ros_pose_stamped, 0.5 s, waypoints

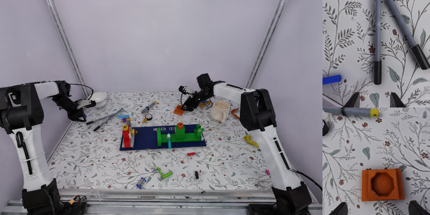R 552 -119 71, 33 60 -73, 87 -49 -1, 74. L 453 468 60, 22 -23 -95, -87 -48 -8, 37. Camera -173 6 660, 77 2 -64, 1 -100 -2
right_pose: {position: {x: 0.5521, y: -0.1188, z: 0.0707}, orientation: {x: -0.804, y: -0.468, z: -0.315, w: 0.189}}
right_gripper: {position: 0.0737}
left_pose: {position: {x: 0.4528, y: 0.4678, z: 0.0598}, orientation: {x: 0.846, y: -0.508, z: 0.154, w: 0.044}}
left_gripper: {position: 0.0366}

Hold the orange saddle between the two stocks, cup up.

right_pose: {position: {x: 0.5611, y: -0.1208, z: 0.0699}, orientation: {x: -0.792, y: -0.476, z: -0.328, w: 0.196}}
right_gripper: {position: 0.0744}
left_pose: {position: {x: 0.4528, y: 0.4678, z: 0.0597}, orientation: {x: 0.846, y: -0.509, z: 0.154, w: 0.044}}
left_gripper: {position: 0.0365}
